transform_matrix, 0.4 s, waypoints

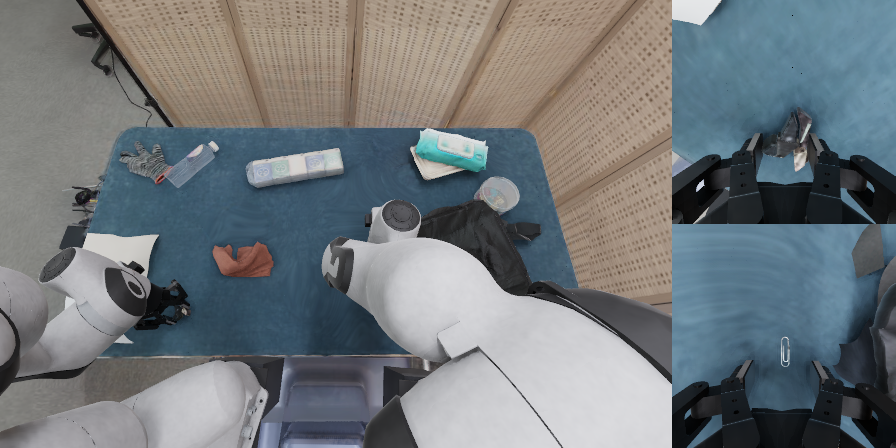R 356 -101 22, 0 0 -100, 9 -100 0, 50. L 176 422 23, -14 -20 -97, 83 -55 -1, 40. Camera 134 2 851, 36 2 -93, 8 -100 0
right matrix: 0.996 0.085 -0.003 0.356 0.085 -0.996 -0.001 -0.101 -0.003 0.001 -1.000 0.022; gripper: 0.050
left matrix: 0.533 0.834 -0.143 0.176 0.810 -0.551 -0.201 0.422 -0.247 -0.009 -0.969 0.023; gripper: 0.040

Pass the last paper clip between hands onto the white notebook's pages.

right matrix: 0.998 0.067 0.002 0.359 0.067 -0.998 -0.004 -0.102 0.001 0.004 -1.000 0.020
left matrix: 0.528 0.837 -0.145 0.175 0.810 -0.547 -0.213 0.421 -0.257 -0.005 -0.966 0.024; gripper: 0.041
